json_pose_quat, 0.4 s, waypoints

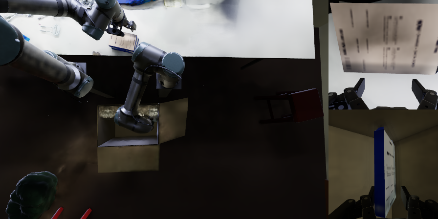R -290 -163 67, 23 -65 -72, -2 -75 67, 52. L 277 -30 805, 20 -4 -98, 20 98 0, 88. Camera -246 -202 1634, 4 -7 -100, -1 -100 7
{"right": {"position": [-0.290, -0.163, 0.067], "rotation": [0.355, 0.927, 0.034, 0.114], "gripper": 0.052}, "left": {"position": [0.277, -0.030, 0.805], "rotation": [0.102, 0.098, 0.990, -0.012], "gripper": 0.088}}

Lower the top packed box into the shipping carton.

{"right": {"position": [-0.288, -0.152, 0.045], "rotation": [0.355, 0.927, 0.033, 0.115]}, "left": {"position": [0.269, -0.029, 0.798], "rotation": [0.102, 0.095, 0.990, -0.012]}}
